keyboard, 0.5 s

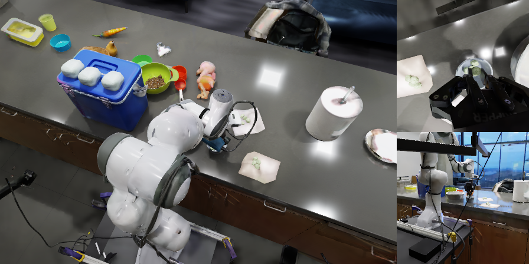R 75 1058 582, -2 100 1, -79 -2 62, 24. Camera 1141, 0 86 52, 100 0 0

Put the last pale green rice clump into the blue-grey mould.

-
